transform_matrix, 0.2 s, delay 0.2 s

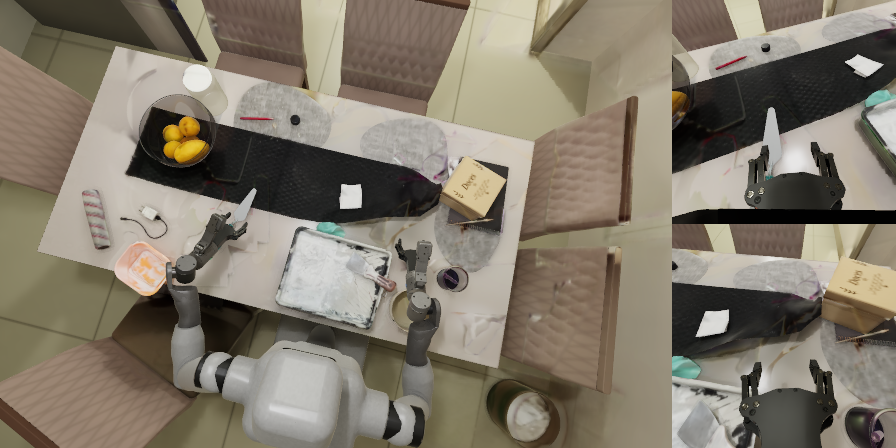R 468 -222 158, 80 12 -59, 16 -99 2, 72. L 402 387 137, 78 -22 -59, -29 -96 -1, 63. Camera 277 -4 1354, 16 4 -99, 24 -97 0
right matrix: 0.582 0.161 0.797 0.468 0.113 -0.987 0.117 -0.222 0.805 0.022 -0.593 0.158; gripper: 0.072
left matrix: 0.563 -0.287 0.775 0.402 -0.179 -0.958 -0.225 0.387 0.807 -0.012 -0.590 0.137; gripper: 0.063

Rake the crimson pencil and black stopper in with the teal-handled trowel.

left matrix: 0.586 -0.297 0.754 0.353 -0.189 -0.955 -0.229 0.425 0.788 -0.008 -0.616 0.113
